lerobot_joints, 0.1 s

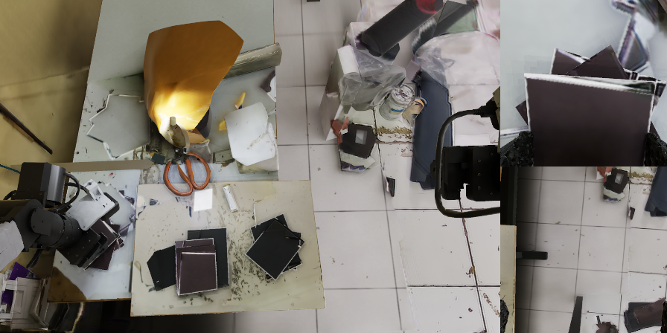R joints -13 77 98 -85 -7 -11, 271 -348 305, 46 3 -89, 1 -100 -2, 94. L joints -2 87 48 -44 5 39, 260 285 36, 11 -10 -99, -66 -75 0, 67. Camera 74 -30 799, 40 -2 -92, -4 -100 0
{"right_j1.pos": -12.7, "right_j2.pos": 76.7, "right_j3.pos": 97.8, "right_j4.pos": -84.8, "right_j5.pos": -6.7, "right_j6.pos": -11.3, "right_grip.pos": 100, "left_j1.pos": -1.7, "left_j2.pos": 86.9, "left_j3.pos": 47.7, "left_j4.pos": -43.9, "left_j5.pos": 5.5, "left_j6.pos": 38.5, "left_grip.pos": 72}

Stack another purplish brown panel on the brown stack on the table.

{"right_j1.pos": -12.7, "right_j2.pos": 76.7, "right_j3.pos": 97.8, "right_j4.pos": -84.8, "right_j5.pos": -6.7, "right_j6.pos": -11.3, "right_grip.pos": 100, "left_j1.pos": -1.0, "left_j2.pos": 86.6, "left_j3.pos": 45.7, "left_j4.pos": -41.8, "left_j5.pos": 6.3, "left_j6.pos": 40.0, "left_grip.pos": 59}
